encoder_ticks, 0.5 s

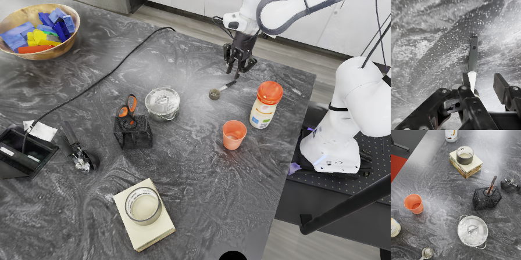R joints 17 -27 -41 -152 -3 132 -79, 388 -118 70, 13 23 -96, -85 53 2, 36. Camera 344 576 737, 14 -52 -84, -96 -27 0
2237,1741,1578,322,2018,3554,1145,36

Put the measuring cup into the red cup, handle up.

2288,1820,1537,290,2068,3667,1105,36
